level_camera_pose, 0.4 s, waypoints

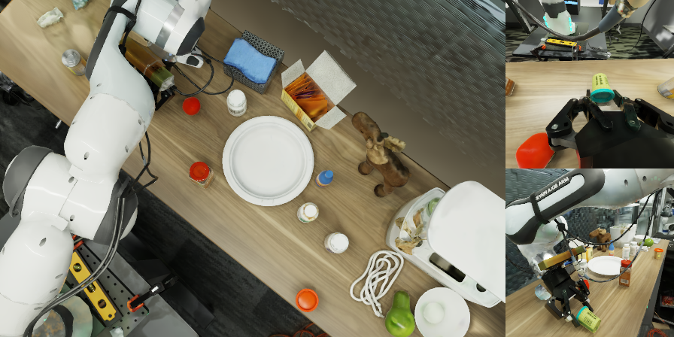R -279 1189 347, -51 64 -58, -75 0 66, 50. Camera 1212, 0 99 16, 100 0 0
R430797337449564442425500566050

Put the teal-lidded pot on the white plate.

R430794336449564442425500566010
